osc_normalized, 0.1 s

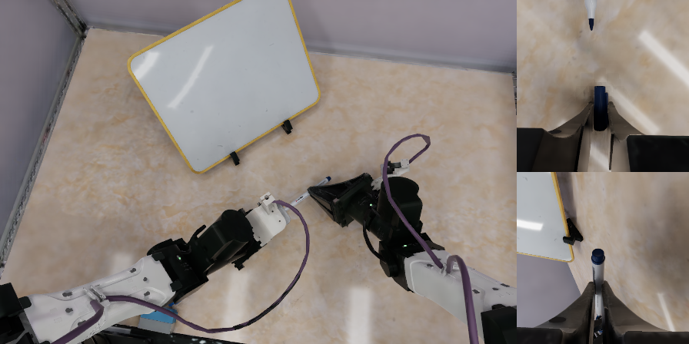R 366 -84 55, 61 60 -52, -38 -35 -86, 9. L 258 35 23, 48 -52 -71, -74 -67 0, 12. Camera 152 6 757, 32 5 -95, 13 -99 -1

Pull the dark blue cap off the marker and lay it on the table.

[0.000, 0.000, 0.000, 0.000, 0.000, 0.000, 1.00, -0.002, 0.001, -0.007, -0.004, -0.002, -0.008, -0.09]
